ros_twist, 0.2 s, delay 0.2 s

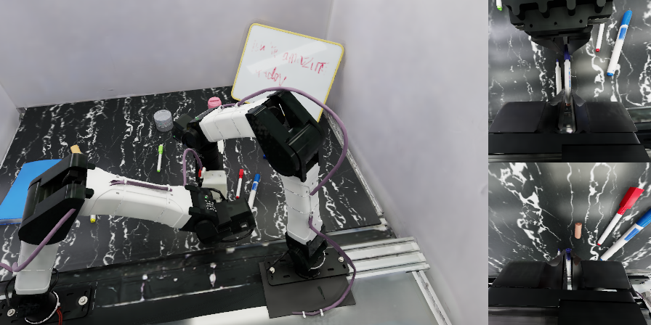R 240 -96 38, 14 -3 -99, -8 -100 2, 11. L 145 -89 38, 75 -4 -66, -10 -99 -6, 11. Camera -304 -102 765, 66 -10 -75, -15 -99 0

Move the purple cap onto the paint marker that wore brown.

right_twist: {linear: {x: 0.001, y: -0.001, z: -0.033}, angular: {x: 0.00, y: 0.00, z: 0.00}}
right_gripper: {position: 0.000}
left_twist: {linear: {x: -0.009, y: 0.002, z: -0.001}, angular: {x: 0.01, y: -0.01, z: -0.02}}
left_gripper: {position: 0.000}
